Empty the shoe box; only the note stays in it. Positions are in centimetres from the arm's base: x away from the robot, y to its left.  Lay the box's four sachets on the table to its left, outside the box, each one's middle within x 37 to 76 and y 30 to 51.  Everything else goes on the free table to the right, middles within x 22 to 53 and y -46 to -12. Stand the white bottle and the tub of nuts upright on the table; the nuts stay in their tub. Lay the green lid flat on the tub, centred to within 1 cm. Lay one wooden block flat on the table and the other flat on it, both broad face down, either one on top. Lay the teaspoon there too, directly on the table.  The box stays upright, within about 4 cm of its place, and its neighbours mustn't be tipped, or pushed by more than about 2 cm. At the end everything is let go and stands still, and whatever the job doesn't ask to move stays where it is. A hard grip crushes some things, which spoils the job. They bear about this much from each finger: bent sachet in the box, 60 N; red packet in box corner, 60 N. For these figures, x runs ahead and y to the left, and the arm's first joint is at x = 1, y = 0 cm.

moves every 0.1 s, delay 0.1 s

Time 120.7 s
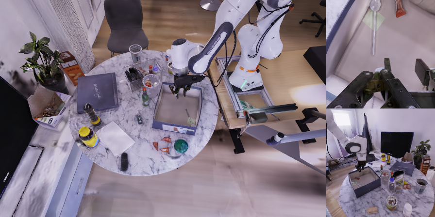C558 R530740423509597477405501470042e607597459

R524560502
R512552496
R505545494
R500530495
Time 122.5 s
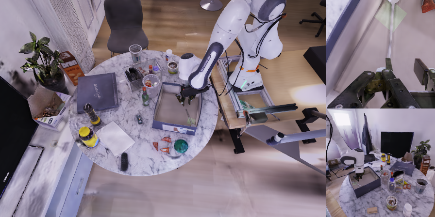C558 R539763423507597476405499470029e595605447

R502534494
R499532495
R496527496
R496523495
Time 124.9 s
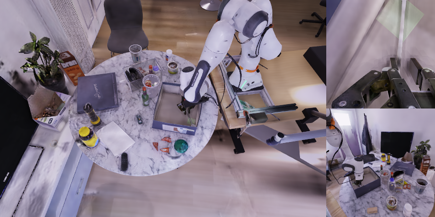C558 R541782419507597477405500469020e582617440

R503502501500500499484
R505502501501500499494
R505502501501500499495
R505502501501500499495
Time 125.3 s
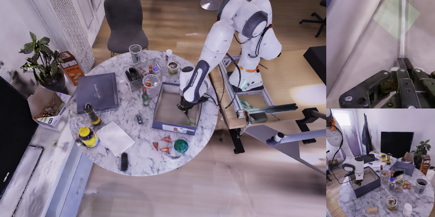C558 R540782419507597477405499469005e582617440

R505502501501500499495
R505502501
R505502501
R502491503
R500481505
R495463509
R491445512
R490424517
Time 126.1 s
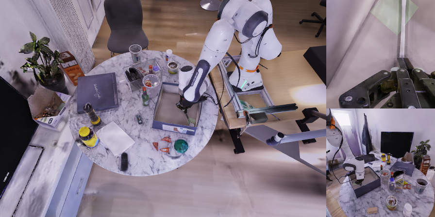C558 R537779422507598479405500468005e585614442

R492409521498500499495
R497404533497498498495
R502405542497496498495
R508416555497494497495
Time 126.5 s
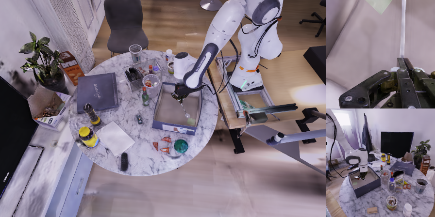C558 R529760430506598480406499466005e594605450

R512426563497493497495
R516442572497492497495
R518454577498491497495
R520468581498489498495
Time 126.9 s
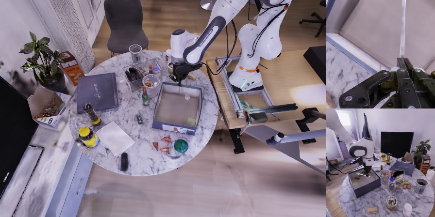C558 R527739455508598480409499458005e608596467

R521477582498487498495
R523487583498487498495
R522494583499486497495
R520499582499486497495
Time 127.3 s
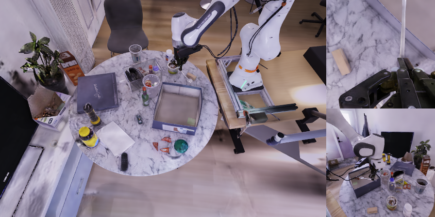C558 R530735482509598480415498448005e612595474

R518504583499486497495
R516512583500486496495
R515519584500486496495
R512529580500487496495
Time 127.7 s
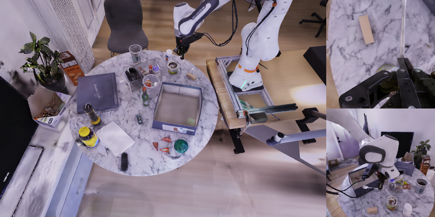C558 R534737505510598481421497439005e608596477

R510537577500488496495
R508549569500489495495
R506557562500490495495
R502564547500492496495e435548518
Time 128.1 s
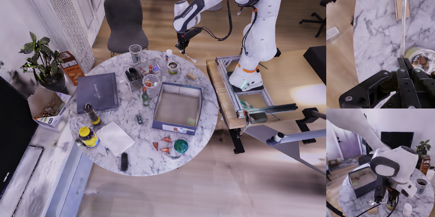C558 R539750531514598483429498429005e590605479

R500566535500494497495e443549521
R497562521499496498495
R495554513
R493543507
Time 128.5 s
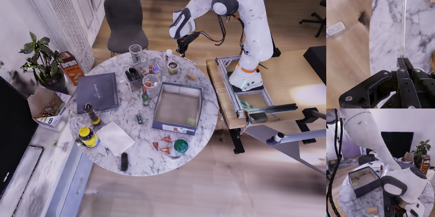C558 R541768539517597484433500426005e575617483

R492533504
R491522503
R491513502
R491504502
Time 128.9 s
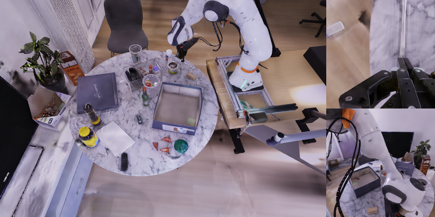C558 R541782540519597484434500425005e568626487

R492499502
R492495501
R493494501
R494494501
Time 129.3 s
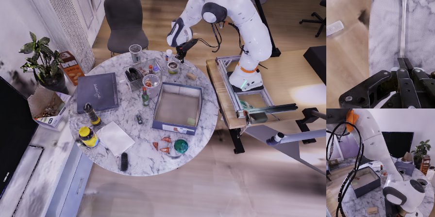C558 R540783541519597484434500425005e567628487

R494494500
R494494500
R494494500
R495494500
R496494500
R498495499
R499495498
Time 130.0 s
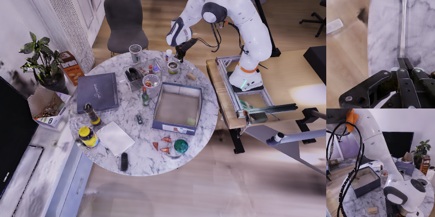C558 R539783541518597484434500425005e567628488

R500496497
R501496497
R502497497
R503498497
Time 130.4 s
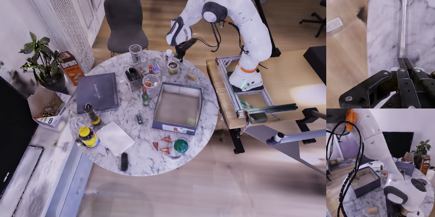C558 R538782542517597484434499425005e567628488

R503499497
R503500497
R502500498
R501500499
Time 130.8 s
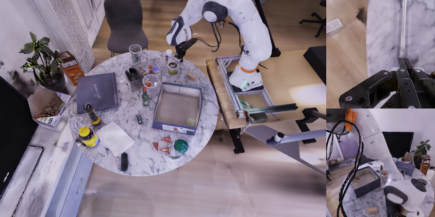C558 R539782541517597483434499425005e567627488

hold
hold
hold
R500500500500500500531
R501500500500500500531
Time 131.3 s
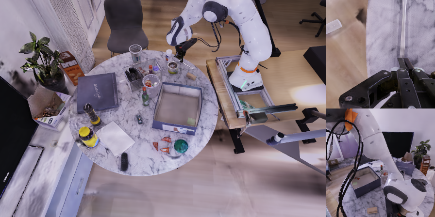C558 R539781541517597483433499425006e567627488

R501500500500500500529
R500500500500500500520
R500500500500500500511
hold
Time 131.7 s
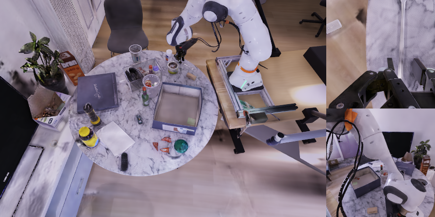C558 R539781541517597483433499426036e568627488

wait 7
R498489502
R496479504
R493461504
R492447503
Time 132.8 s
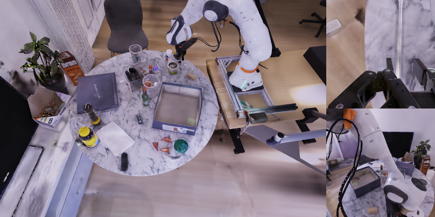C558 R538779541517597482433498426036e569625487

R489434489500501498500
R487428473500502497500
R488433450499504496500
R489440434499505496500
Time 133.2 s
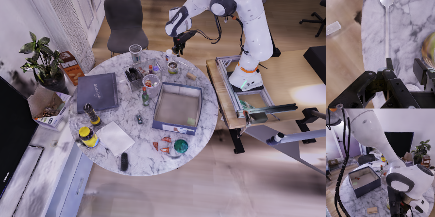C558 R533761538517597481431498427036e576616483

R492453422498506496500
R495463418498506495500
R498472416497507495500
R499478416497507495500
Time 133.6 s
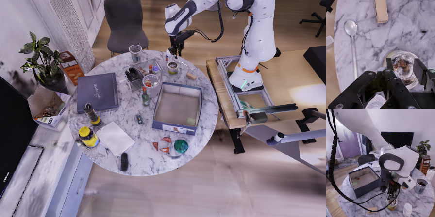C558 R528747515519595476427498432036e587606475

R498483416497508495500
R497487415497508495500
R496489413496509495500
R494490412495510495500
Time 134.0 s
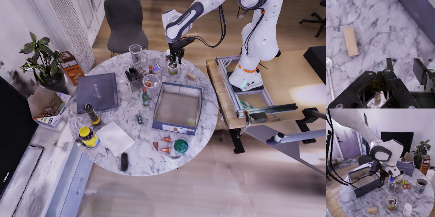C558 R526741489522593471422500438036e595601471

R494492411494510496500
R494494411494510496500
R495498411494510496500
R495502411495510496500
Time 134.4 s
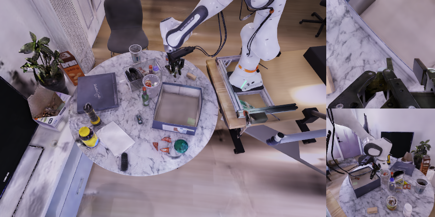C558 R524738457523590463415499447036e598600466

R496509412495510496500
R496515414496509497500
R497527417497509498500
R498538420498508498500
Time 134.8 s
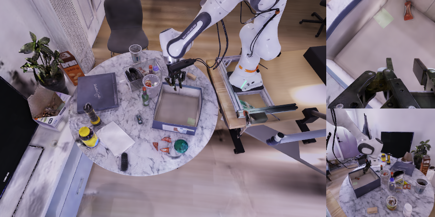C558 R524738433523586455412499453036e597600461

R500549428499507498500
R501557434500505498500
R499558447501504499500
R497558457e464533469
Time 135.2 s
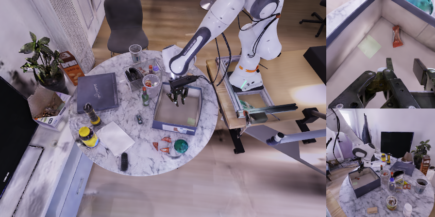C558 R528750408522584451409500459036e592605452

R496551469e468530475
R495544478
R492531488
R490522495
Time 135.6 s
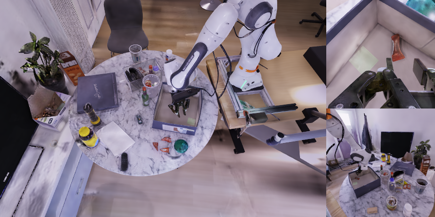C558 R530760400523585452408502460036e586611446

R489515498
R490511499
R491510499
R493511498
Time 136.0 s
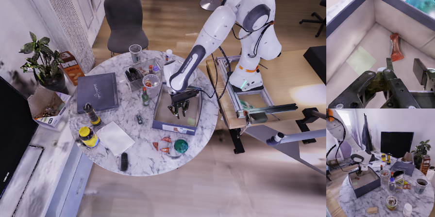C558 R529762399522585451408501460036e584613445

R494511499
R496509499
R498506499
R499502499
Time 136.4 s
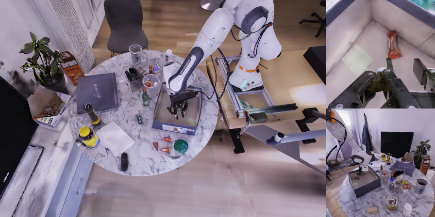C558 R527764399521585452408500460036e583614444

hold
R500497500
R501497500
R501498500
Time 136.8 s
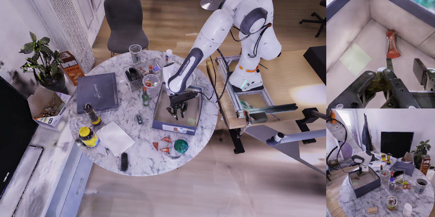C558 R527765399521585452408500460036e582615444

R502498500
R502498500
R502498500
R502498501
R501498501
R501498501
R501498501
R501498501
R502499502
R502499502
R502500502
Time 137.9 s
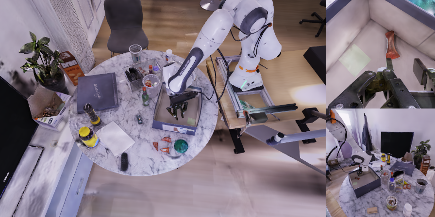C558 R527764399521585452408500460036e583614444

hold
hold
hold
R504512492
R508524485
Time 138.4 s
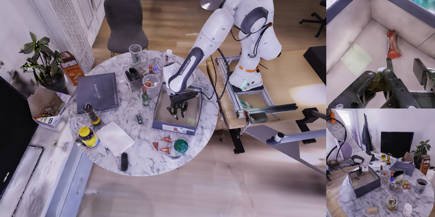C558 R527764399521585452408500461036e583615443

R510533480
R508533483
R505533485
R500530485
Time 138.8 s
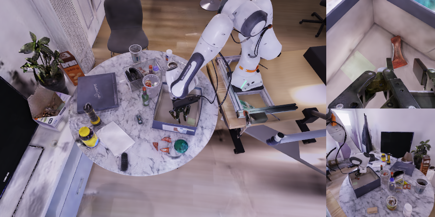C558 R532771395521585452408501461036e581617441

R497527485
R496525486
R495522487
R495519488
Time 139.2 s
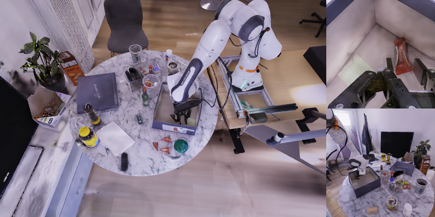C558 R533775393521585452408501461036e579620439

R495518488
R495517488
R495515490
R496514491
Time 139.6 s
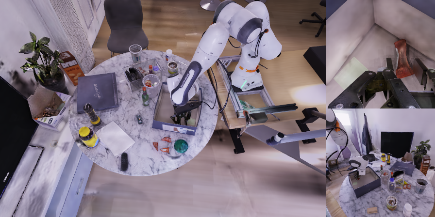C558 R533778391521585452408501461036e578622437

R497513492
R497513493
R498512493
R497511494
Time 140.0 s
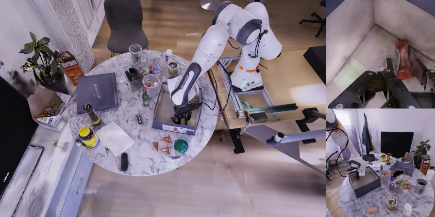C558 R534780391521585452408501461036e577623437

R496510494
R496509494
R495509493
R495509493
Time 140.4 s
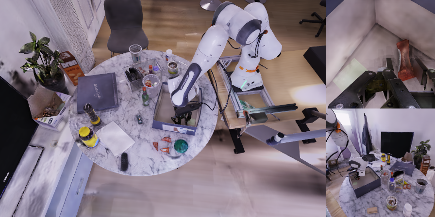C558 R534780391521585452408501461036e577624436

R496508494
R497506497
R497504499
R498502500
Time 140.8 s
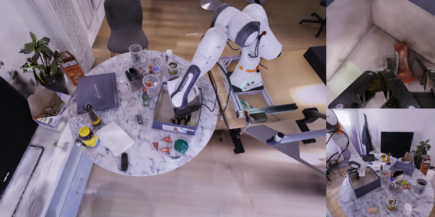C558 R534782389521585452408500460036e576625436

R499502501
R499502501
R499502501
R499502501
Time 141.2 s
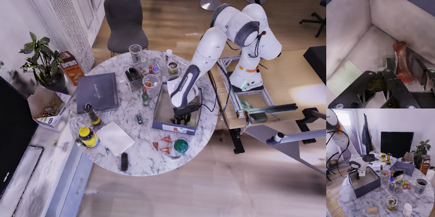C558 R533782389521585452408500460036e576626436

R499502501
R500502501500500500464
R500502501500500500464
R501502501500500500467
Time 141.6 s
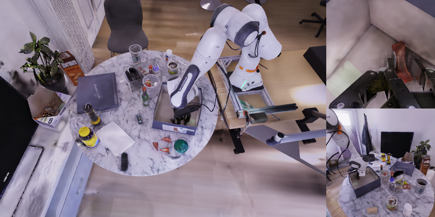C558 R533781389521585451408500460024e576625436

R502503502501500499477
R502503502501500499477
R502503502501500499477
R502503502
R502503502
R502503502
R502503502
R502503502
R502503502
R502503502
R502503502
R502503502
R502503502
R502503502
R502503502
R501492505
R500481509
R498462515
R496444521
R498421526
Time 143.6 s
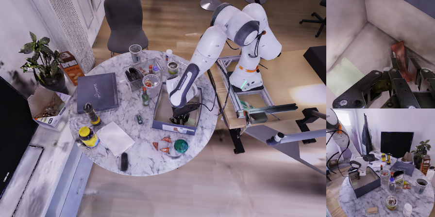C558 R529778391519585452408499461023e578622438

R502405530
R502395526
R502392521500502497490
R494409495500504497490
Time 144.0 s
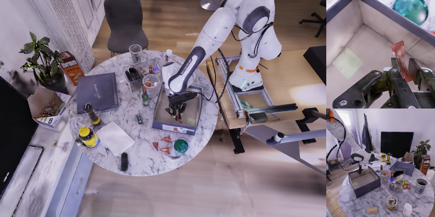C558 R523757396519585451408497460023e585612445

R487429471500506497490
R483465447501507496490
R478494431502508496490
R474516422503508495490
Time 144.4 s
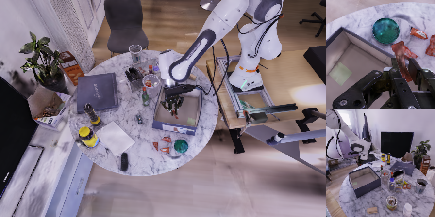C558 R516736387514584448406496467023e593606448

R468529419503510496490
R463535418502510497490
R460537418501511498490
R460542423501510498490
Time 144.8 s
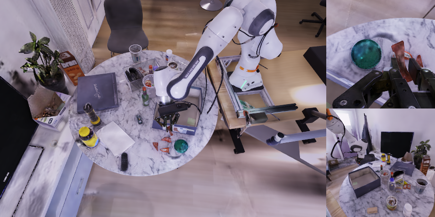C558 R506744361512585448403498476023e584618436

R461548427501510499490
R467554440501508499490
R472559450500507499490
R479557464500505499490
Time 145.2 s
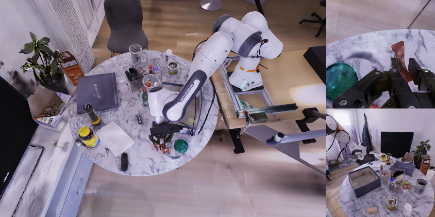C558 R499758345509585448402499482023e577634426

R483552474500503500490
R487541482e486545492
R490532486e489536496
R492519489
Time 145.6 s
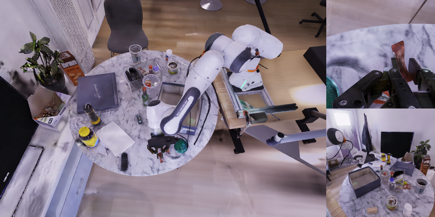C558 R496776339508585449401500485023e572650420

R493511493
R494503494
R495498494
R497497495
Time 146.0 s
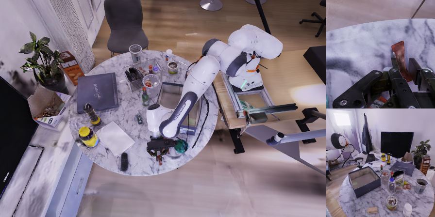C558 R494782338507585447401500486023e570656420

R499497496
R500497497
R500497497
R500497497
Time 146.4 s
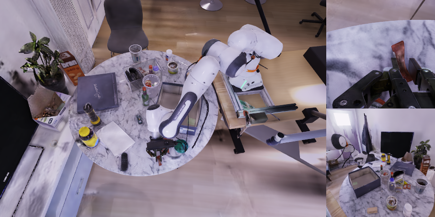C558 R494782337507585447401499486023e570657420

R500497498
R500497499
R500497500
R500498500
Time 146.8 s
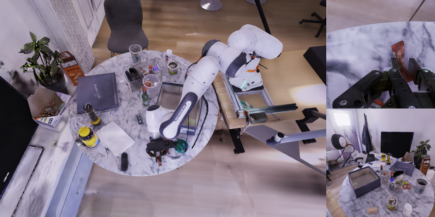C558 R494782337507585448401499485023e570657420

hold
hold
hold
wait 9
R500499501500500500516
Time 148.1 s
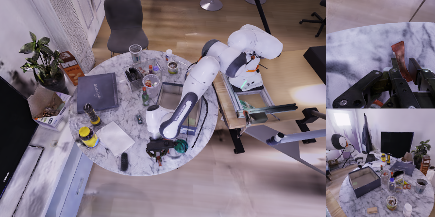C558 R494782337507585448401499485023e570657420

R500499501500500500516
R500499501500500500516
R501499501500500500508
hold
